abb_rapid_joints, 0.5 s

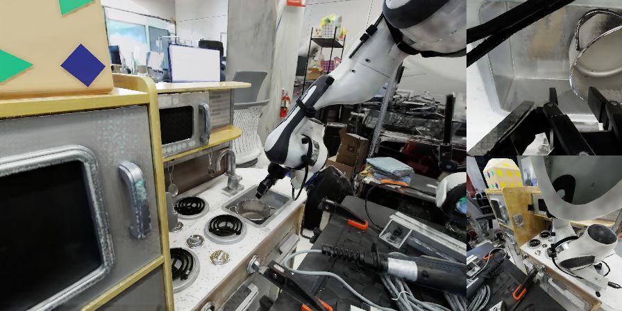R joints -41 66 19 -100 7 184 -50, 634 -258 31, 41 4 -91, -10 99 -1, 37. Camera 231 401 473, 60 -71 -36, -75 -66 4
MoveAbsJ [-41.4,66.0,18.5,-99.7,7.0,184.5,-49.8], vmax, fine, tool0;
g_MoveTo 36.5;

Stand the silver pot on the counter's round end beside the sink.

MoveAbsJ [-42.1,65.8,19.0,-100.1,6.7,183.6,-50.3], vmax, fine, tool0;
g_MoveTo 35.9;
